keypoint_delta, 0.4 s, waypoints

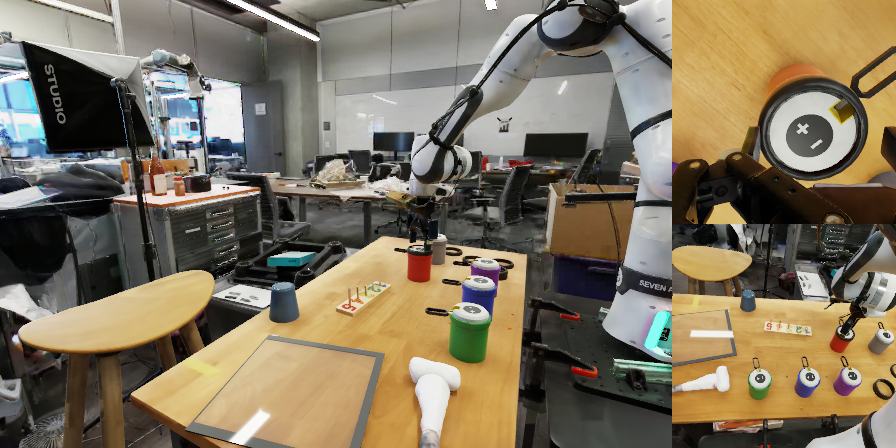R 262 322 1037, -2 100 1, -28 -2 96, 82. Camera 426, 0 23 97, 100 1 0

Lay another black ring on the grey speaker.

R595477638549498519458501476
